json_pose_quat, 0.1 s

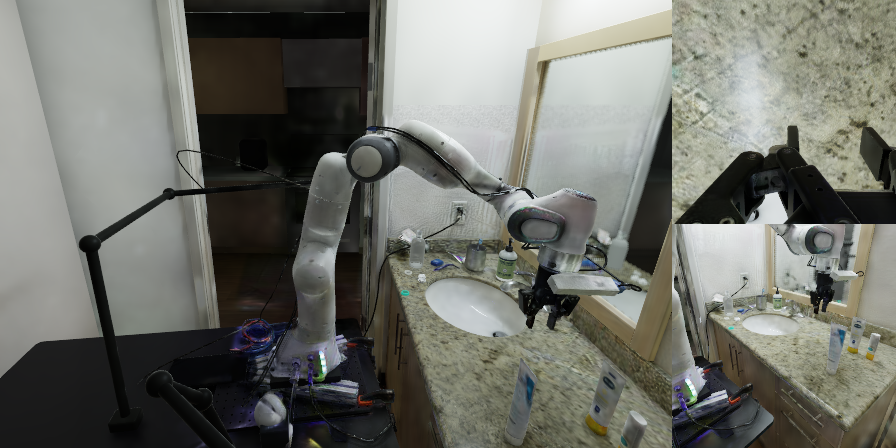R 557 -204 173, -3 3 -100, -99 15 4, 50. Camera -60 -880 704, 13 94 -33, 99 -13 0
{"arm": {"position": [0.557, -0.204, 0.173], "rotation": [0.004, 0.651, -0.759, -0.021], "gripper": 0.050}}

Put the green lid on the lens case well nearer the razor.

{"arm": {"position": [0.540, -0.166, 0.167], "rotation": [-0.002, 0.644, -0.765, -0.001]}}
